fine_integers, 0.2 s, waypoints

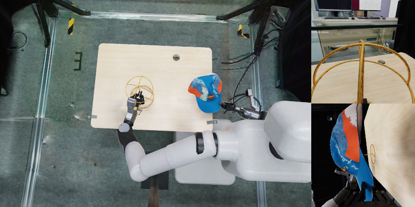R 243 20 147, 31 94 -15, -12 -12 -99, 11. L 297 500 131, 91 -23 -34, -25 -97 1, 4. Camera -6 393 1330, 20 1 -98, 4 -100 0
24320,1981,14697,-16919,3390,-1729,1100,29666,50039,13086,24353,-2948,17100,406

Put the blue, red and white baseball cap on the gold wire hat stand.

26836,2896,19434,-16764,3134,-1551,0,32854,46339,13703,23881,-3694,17050,22
